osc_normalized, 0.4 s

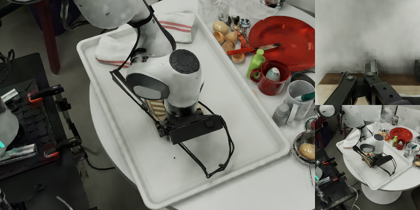R 491 -194 17, 1 1 -100, -100 5 -1, 50. Camera 201 -725 1060, 22 52 -83, 92 -39 0

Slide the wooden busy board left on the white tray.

[0.069, 0.293, -0.002, 0.000, 0.000, 0.000, -0.20]
